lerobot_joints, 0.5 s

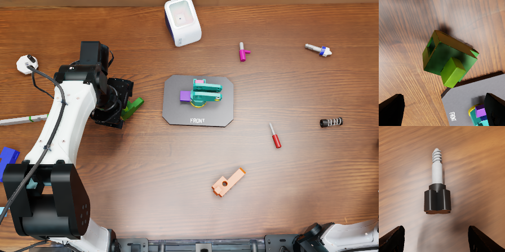R joints -51 100 55 -12 -15 -21, 297 -545 62, 54 -27 -80, -44 -90 0, 57. L joints -1 102 78 -58 11 -78, 361 207 109, 14 -20 -97, 95 -25 18, 72. Camera 49 44 896, 31 -1 -95, -2 -100 0
{"right_j1.pos": -51.3, "right_j2.pos": 100.3, "right_j3.pos": 54.8, "right_j4.pos": -11.6, "right_j5.pos": -14.9, "right_j6.pos": -20.7, "right_grip.pos": 58, "left_j1.pos": -0.9, "left_j2.pos": 102.1, "left_j3.pos": 78.4, "left_j4.pos": -58.0, "left_j5.pos": 11.4, "left_j6.pos": -77.5, "left_grip.pos": 73}

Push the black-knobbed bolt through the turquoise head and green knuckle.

{"right_j1.pos": -51.3, "right_j2.pos": 100.3, "right_j3.pos": 54.8, "right_j4.pos": -11.6, "right_j5.pos": -14.9, "right_j6.pos": -20.7, "right_grip.pos": 59, "left_j1.pos": -9.7, "left_j2.pos": 102.3, "left_j3.pos": 79.4, "left_j4.pos": -59.1, "left_j5.pos": -7.2, "left_j6.pos": -63.8, "left_grip.pos": 73}
